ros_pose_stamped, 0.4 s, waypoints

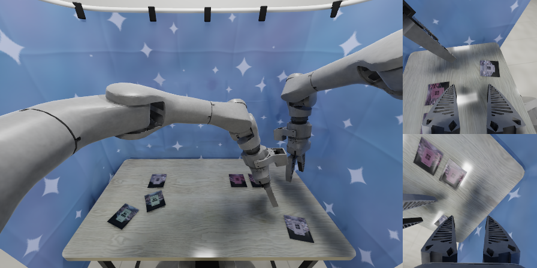R 357 -396 114, -20 -14 -97, 56 -83 0, 97. L 282 -266 83, -5 -46 -89, -99 13 -1, 95. Base. Camera -120 23 597, 87 -1 -50, -1 -100 0
right_pose: {position: {x: 0.3568, y: -0.3965, z: 0.1140}, orientation: {x: 0.948, y: 0.292, z: -0.119, w: 0.037}}
right_gripper: {position: 0.0970}
left_pose: {position: {x: 0.2824, y: -0.2656, z: 0.0831}, orientation: {x: 0.639, y: -0.732, z: 0.161, w: 0.173}}
left_gripper: {position: 0.0948}
base: {forward: 0.0000, left: 0.0000, turn_left: 0.000}

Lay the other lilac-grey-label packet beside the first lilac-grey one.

right_pose: {position: {x: 0.3568, y: -0.3965, z: 0.1142}, orientation: {x: 0.948, y: 0.292, z: -0.119, w: 0.037}}
right_gripper: {position: 0.0979}
left_pose: {position: {x: 0.1893, y: -0.3320, z: 0.0655}, orientation: {x: 0.614, y: -0.763, z: 0.127, w: 0.157}}
left_gripper: {position: 0.0969}
